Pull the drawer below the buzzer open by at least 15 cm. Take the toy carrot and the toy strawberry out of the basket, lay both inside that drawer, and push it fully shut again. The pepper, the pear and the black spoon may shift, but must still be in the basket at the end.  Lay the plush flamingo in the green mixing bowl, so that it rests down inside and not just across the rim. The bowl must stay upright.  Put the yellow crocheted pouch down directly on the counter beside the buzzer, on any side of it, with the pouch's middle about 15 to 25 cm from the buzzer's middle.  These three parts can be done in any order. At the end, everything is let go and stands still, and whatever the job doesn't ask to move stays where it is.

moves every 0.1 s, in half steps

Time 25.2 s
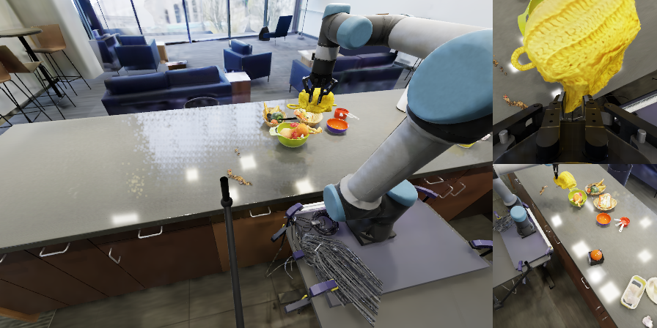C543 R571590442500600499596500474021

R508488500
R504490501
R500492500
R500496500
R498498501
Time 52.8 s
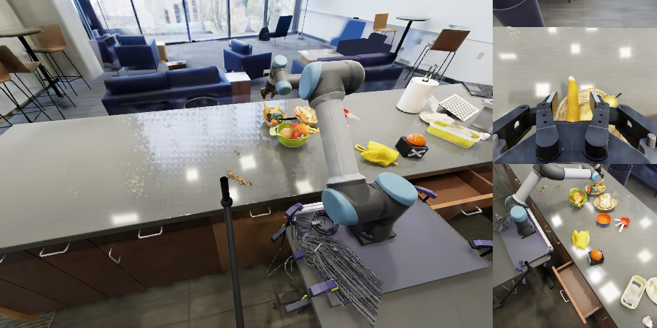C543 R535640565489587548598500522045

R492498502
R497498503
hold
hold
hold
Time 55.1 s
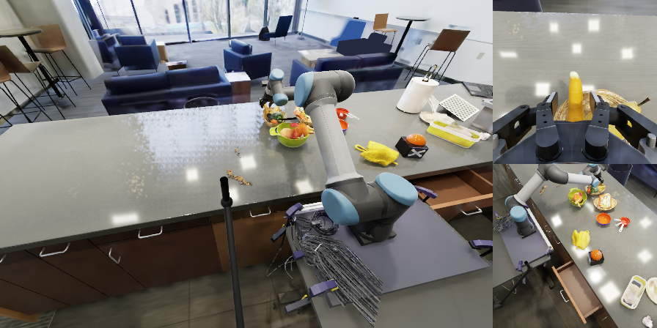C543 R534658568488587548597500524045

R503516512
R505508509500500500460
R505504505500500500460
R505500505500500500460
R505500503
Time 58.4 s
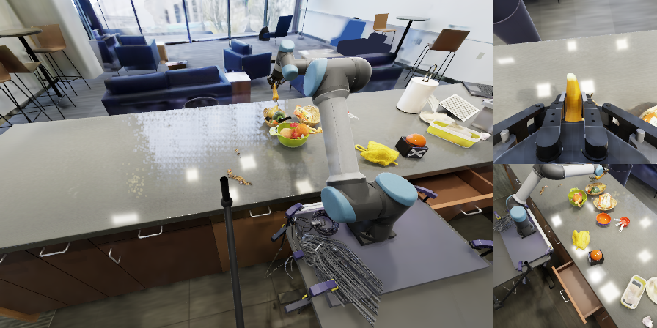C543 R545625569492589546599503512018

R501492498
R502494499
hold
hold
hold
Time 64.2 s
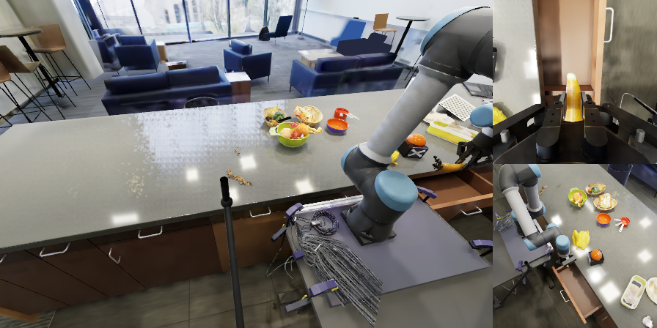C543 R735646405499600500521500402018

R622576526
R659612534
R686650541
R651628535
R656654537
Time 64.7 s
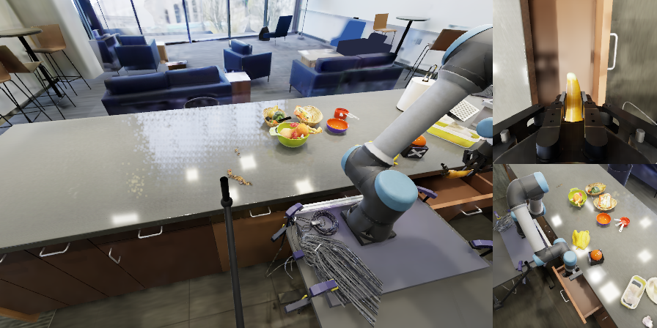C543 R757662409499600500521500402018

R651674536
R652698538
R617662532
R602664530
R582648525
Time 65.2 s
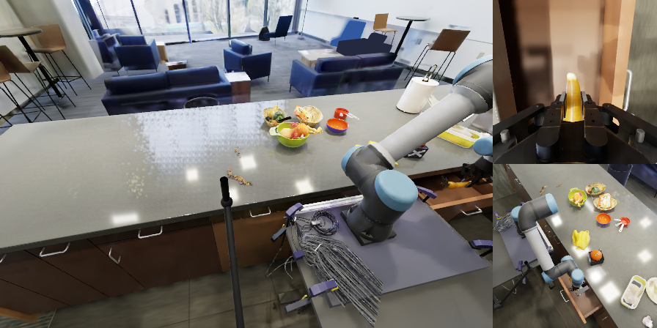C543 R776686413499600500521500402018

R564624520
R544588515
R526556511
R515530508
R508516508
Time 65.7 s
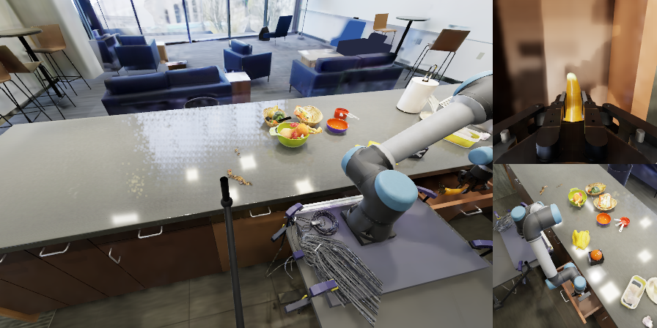C543 R782699415499600500521500402018

R504508507
R504504505
R501502504
hold
hold
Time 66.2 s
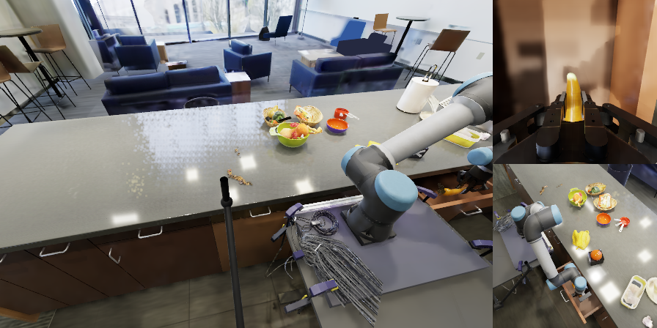C543 R783700416500600500521500402018

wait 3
R500506500
R500516500
R500524500
R500532500
R500530500
R500528500
R500520500500500500524
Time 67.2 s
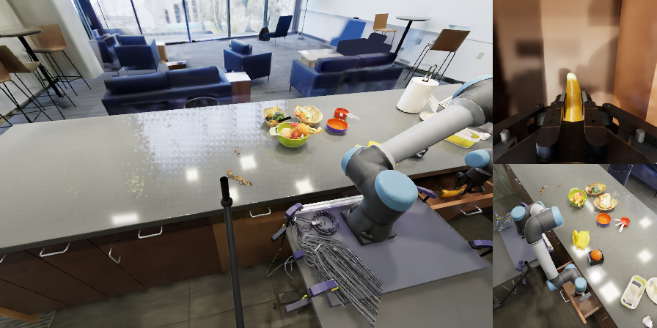C543 R783704416500600500521500402018

R500514500500500500524
R500508500500500500524
R500506500500500500524
R500504500500500500516
hold
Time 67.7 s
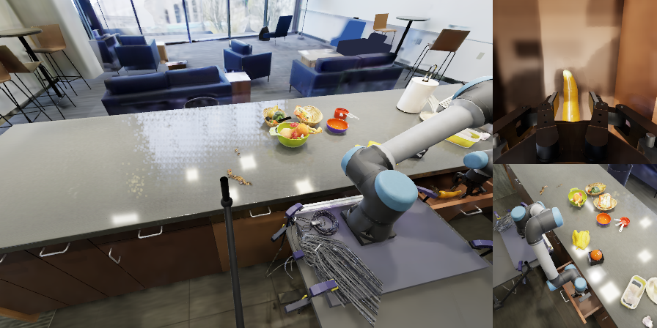C543 R783705416500600500521500402042

hold
hold
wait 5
R500464500
R500430500
R500384500
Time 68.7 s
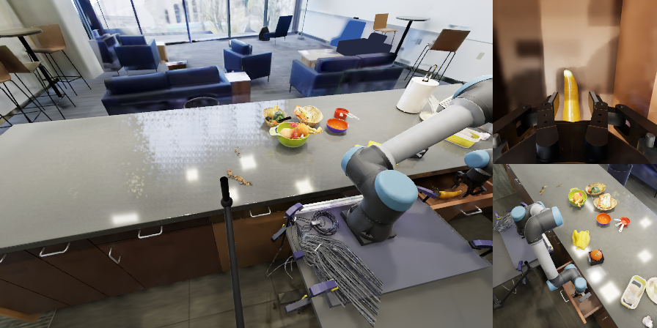C543 R783702416500600500521500402042

R498348501
R469338500499496498515
R437336499501494498515
R401348501501490496515
R413388500501492498515
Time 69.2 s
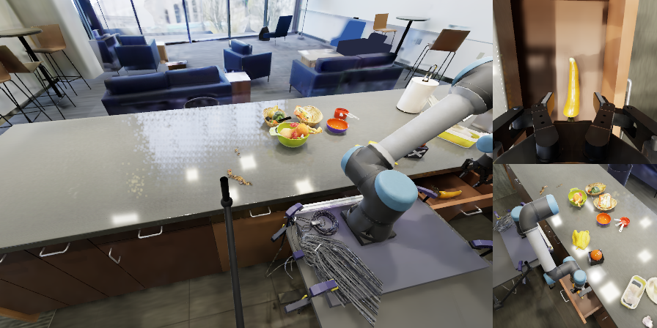C543 R778680416501600500523500403056

R394400501501490498500
R382404500501490498500
R363400501501488496500
R351394500501486496500
R382416500501488496500
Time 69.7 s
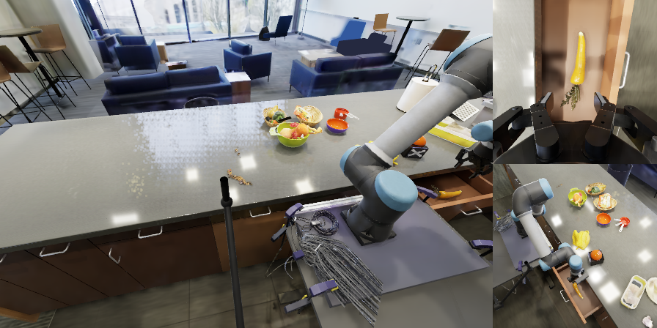C543 R760665416502600501529500404057

R378414501501488496500
R373412500503488495500
R361404502503488495500
R349396501503486495500
R380418501501490496500
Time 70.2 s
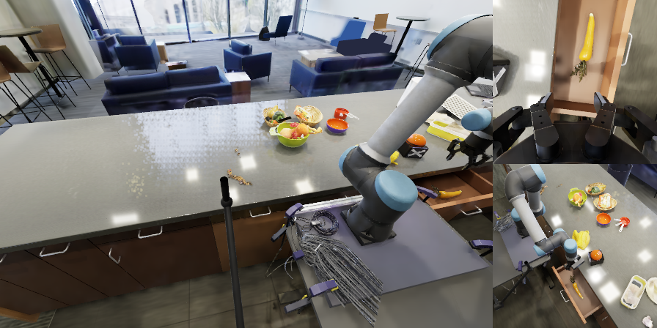C543 R741651416505600502535500406057

R375416500501488496500
R371414501501488496500
R361406500501488496500
R348398499501486496500
R379420499501490498500
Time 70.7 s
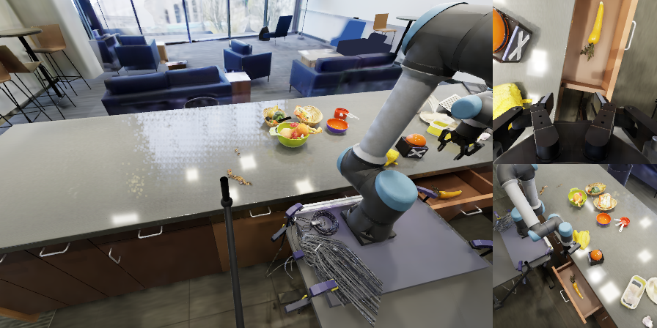C543 R722637417507600503541500409057

R375418500501488498500
R373416498501488498500
R359408500501486498500
R356406499501486496500
R356406499501486496500
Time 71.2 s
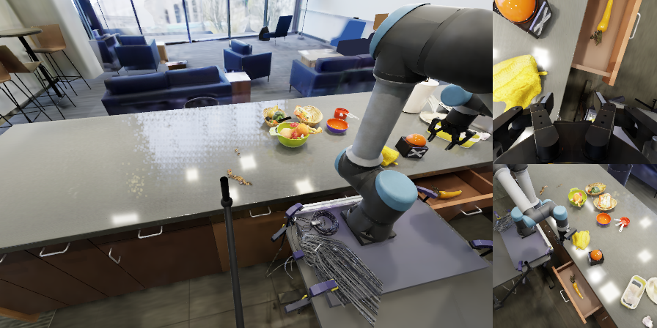C543 R703624417508600504547500412057

R392430499501490498500
R425454498501494498500
R456476498
R477490498
R487498497
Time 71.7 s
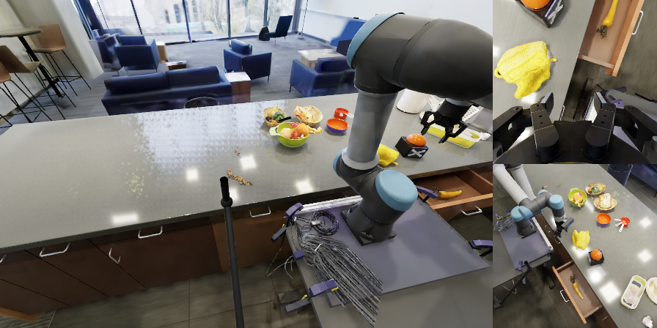C543 R692617417510599505550499413057

R491500498
R494502500
hold
hold
hold
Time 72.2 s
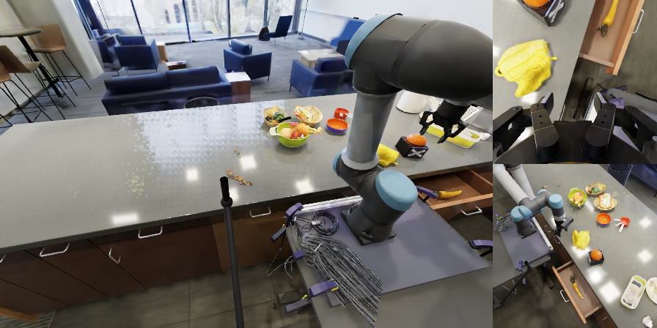C543 R691617417510599505550500413057

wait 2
R504498505
R503496524498498501500
R501492556498494499500
R498488596498490499500
R489484640495486497500
R475484686496482495500
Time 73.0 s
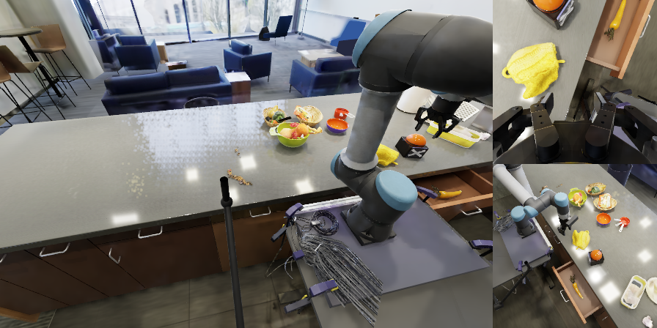C543 R690616427509599504553498415057

R454488729496478495500
R422496769496476493500
R430500717496480493500
R395510741498478492500
R353522761499476490500
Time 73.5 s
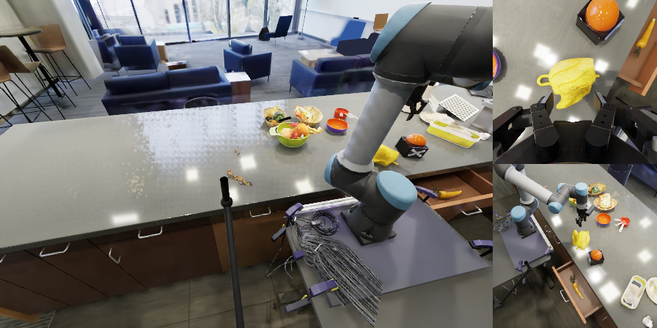C543 R680616461512599503562495422057

R375520712500482492500
R326532738502478491500
R362526676500484494500
R307540702502480493500
R347532651502486493500
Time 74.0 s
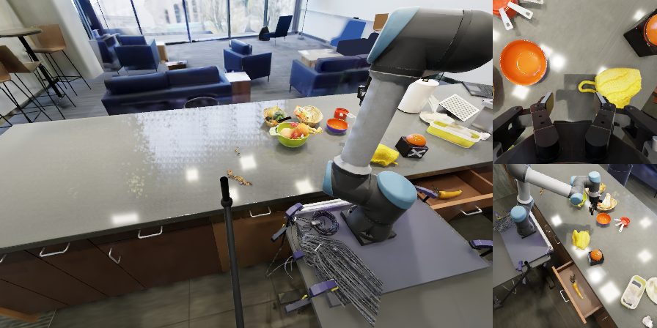C543 R657620493515599504569492428057

R282548678504482493500
R328538633502486493500
R260556652504482493500
R312544615505486495500
R246562625507482494500
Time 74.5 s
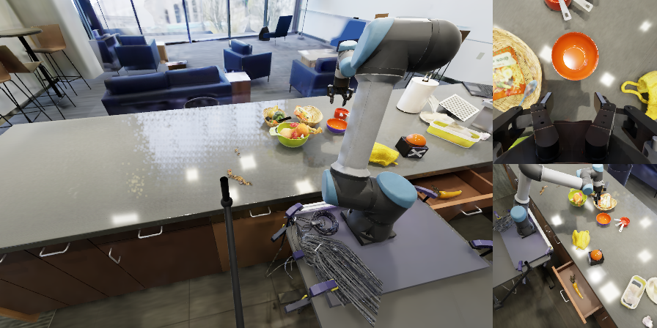C543 R627627515518598507575491434057

R302548593505486495500
R240566596507482494500
R299550569505486495500
R247566567507484494500
R305550546505488496500
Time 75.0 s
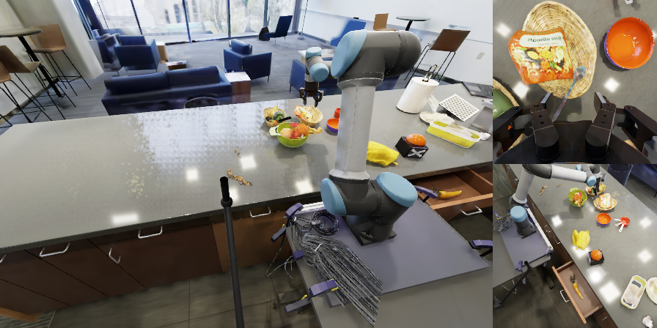C543 R593636527520597511580491440057

R264564541507486496500
R244570528507486496500
R291558519508488498500
R289560509508488498500
R316554502506490498500
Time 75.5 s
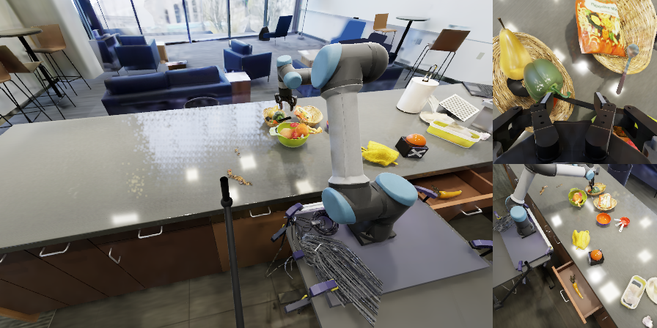C543 R560645531520597515583491446057

R350544498506492498500
R396530498504494499500
R435518499
R467510501
R484504502
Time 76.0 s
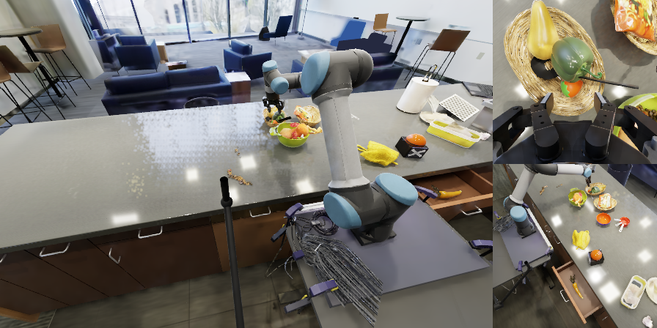C543 R544650530520596517585492448057

R493502504
R497500505
R499500504
R501500504
hold
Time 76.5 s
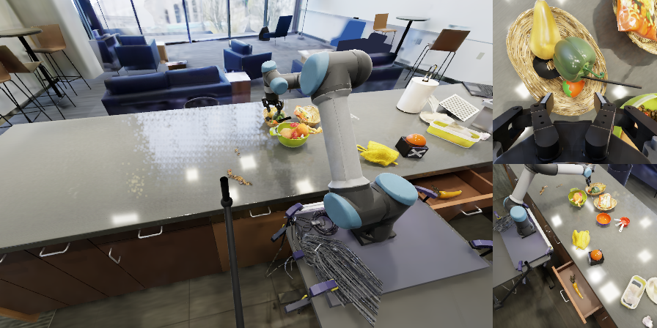C543 R543650531520596518585492448057

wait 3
R498512501495502495500
R496522501491502490500
R494534502488502487500
R492536502487502485500
R492538502487502485500
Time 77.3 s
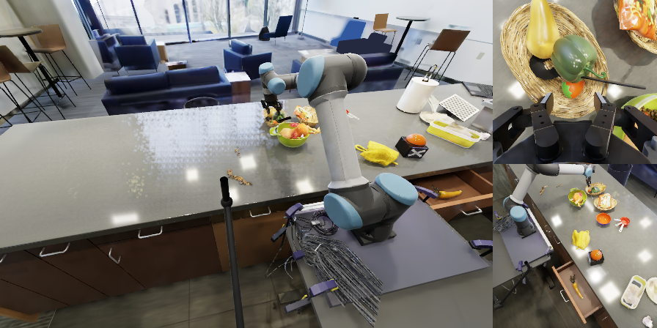C543 R543653531525596514584486448057

R492540502487502485500
R497542503489502489500
R499542502491502490500
R505544503492502494500
R509546504495500495500
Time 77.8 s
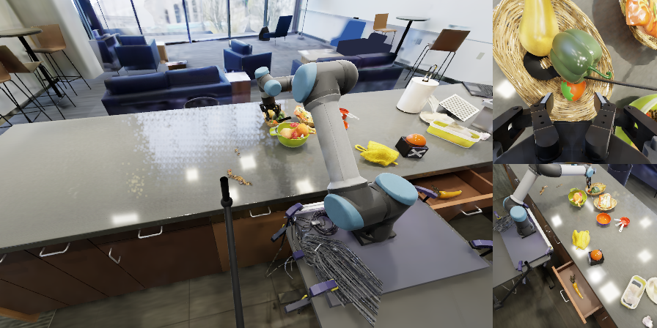C543 R543659532531595509582478448057

R512546505
R514546504
R519546507
R521548507
R522550506
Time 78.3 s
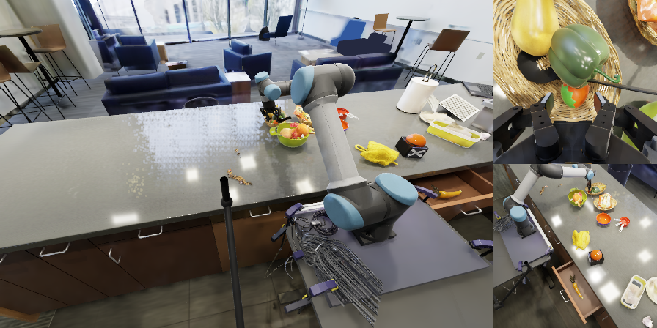C543 R544665533531595508583477448057

R518540503
R515530502
R510518499
R508512500499502498460
R506506498499502498460
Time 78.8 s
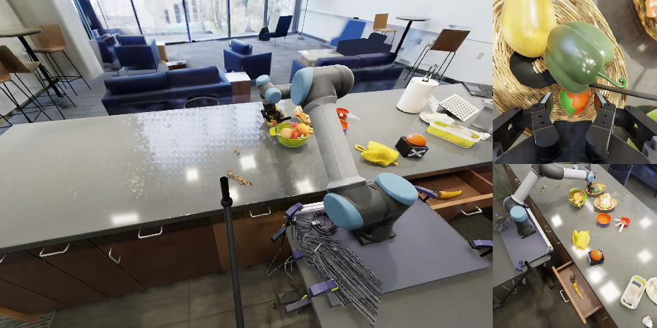C543 R546670534532595508582477448057

R504504499499502498460
hold
R501498498500500500460
R499498498498500501465
R499498498498500501465
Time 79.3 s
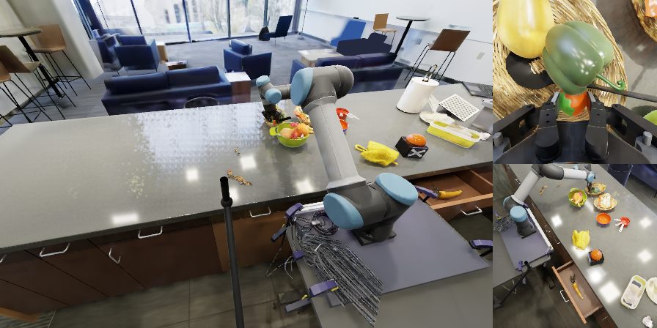C543 R547670534532594508582476448035

R499498498498500501465
hold
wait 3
R491482490
R486466481
R483438476
